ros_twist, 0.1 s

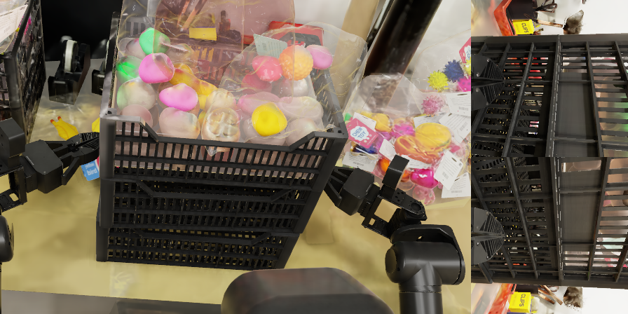R 567 -229 187, 67 74 -2, 74 -67 0, 0. L 618 179 191, 53 -85 -1, -85 -53 0, 0. Camera -135 191 976, 65 -25 -72, -17 -97 19

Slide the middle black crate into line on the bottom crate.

right_twist: {linear: {x: -0.003, y: 0.002, z: 0.002}, angular: {x: -0.02, y: 0.00, z: -0.09}}
right_gripper: {position: 0.000}
left_twist: {linear: {x: 0.014, y: -0.001, z: 0.001}, angular: {x: 0.04, y: 0.02, z: -0.06}}
left_gripper: {position: 0.000}
